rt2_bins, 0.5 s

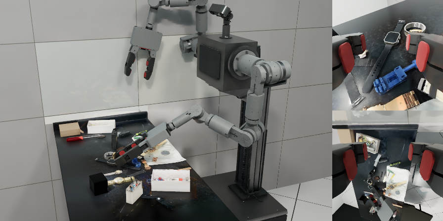R 379 -397 319, 28 2 -96, -96 -2 -28, 106. L 617 103 34, 83 -19 -52, -34 -92 -21, 106. Camera 943 1678 870, -32 -88 -34, -94 34 0

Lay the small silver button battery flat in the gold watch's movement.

0 128 128 128 128 128 128 0 125 122 128 128 128 127 0
